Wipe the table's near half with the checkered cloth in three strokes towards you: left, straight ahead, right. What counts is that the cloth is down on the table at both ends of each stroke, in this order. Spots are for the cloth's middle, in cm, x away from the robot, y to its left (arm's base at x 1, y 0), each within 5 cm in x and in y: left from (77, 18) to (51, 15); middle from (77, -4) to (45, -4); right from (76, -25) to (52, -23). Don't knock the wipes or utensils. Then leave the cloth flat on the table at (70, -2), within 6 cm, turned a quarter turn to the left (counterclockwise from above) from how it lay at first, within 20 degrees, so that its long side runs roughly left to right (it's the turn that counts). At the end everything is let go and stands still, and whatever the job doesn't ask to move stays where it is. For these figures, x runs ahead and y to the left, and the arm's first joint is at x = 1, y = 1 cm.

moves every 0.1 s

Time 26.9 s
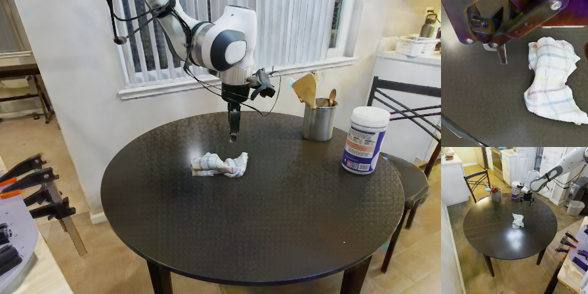C529 R506588430494599514499514401088e443460346

R502500501
R502500501
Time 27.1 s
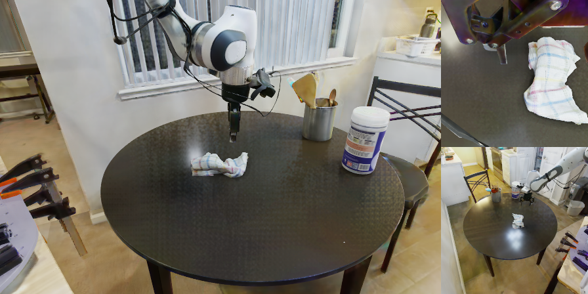C529 R506588430494599514499514401088e444460346

hold
hold
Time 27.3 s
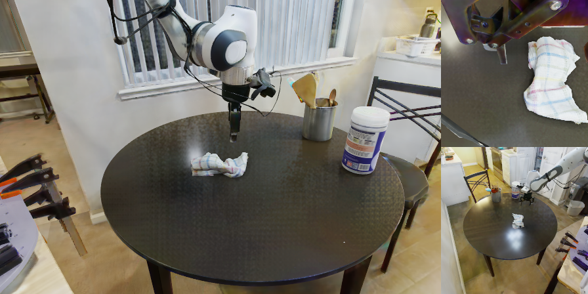C529 R506588430495599514499514401088e444460346

hold
hold
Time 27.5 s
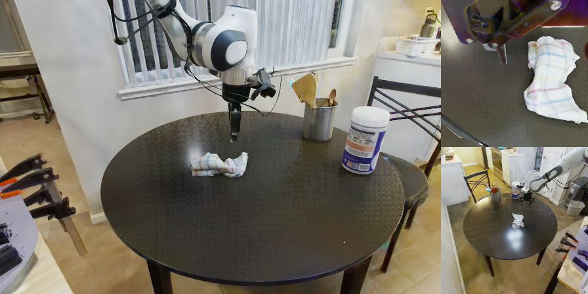C529 R506588430495599514499514401088e444461346

hold
hold
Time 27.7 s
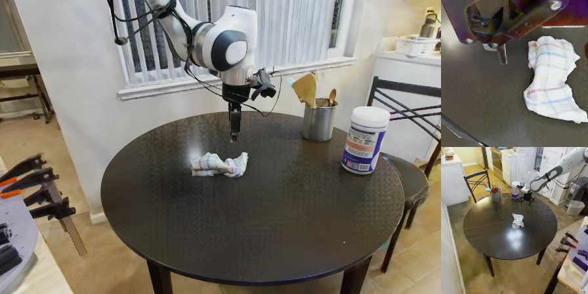C529 R506588430495599514499514401088e444461346

hold
hold
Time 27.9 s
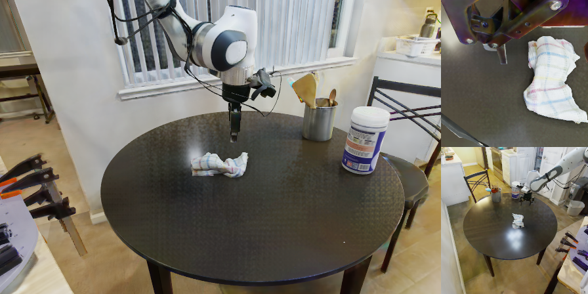C529 R506588430495599514499514401088e444461346

done
